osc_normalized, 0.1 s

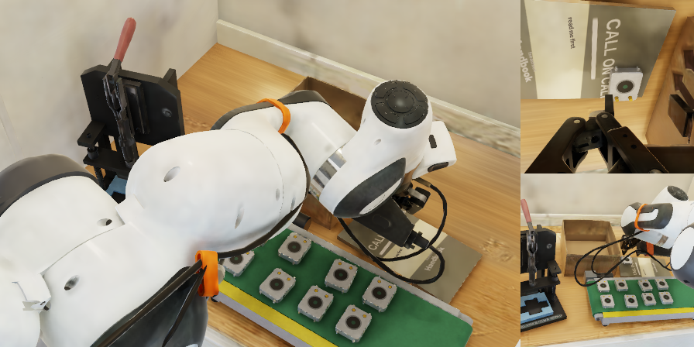R 826 -124 77, 35 12 -93, -6 99 11, 55. Camera 149 -369 899, 54 40 -74, 59 -81 0

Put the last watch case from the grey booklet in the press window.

[0.001, 0.000, -0.038, 0.005, -0.002, -0.002, -0.29]
